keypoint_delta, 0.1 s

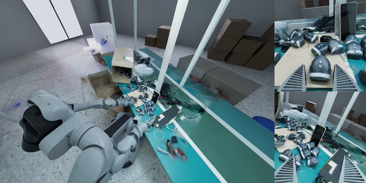R 89 685 361, 45 40 80, 89 -31 -35, 119. L -28 838 648, 73 45 51, 53 9 -84, 74. Camera 871, 1 73 68, 100 -1 0

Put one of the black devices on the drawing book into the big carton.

L502499500497499505503500495
